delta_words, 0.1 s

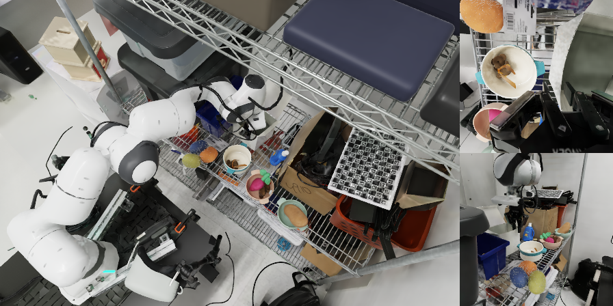R 64 1117 651, -1 100 0, 56 1 83, 31. Camera 1251, -2 89 45, 100 2 0

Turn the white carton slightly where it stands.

R right 6 down 7 away 4 tipaway 1 ccw 1 tipright 1 close 1
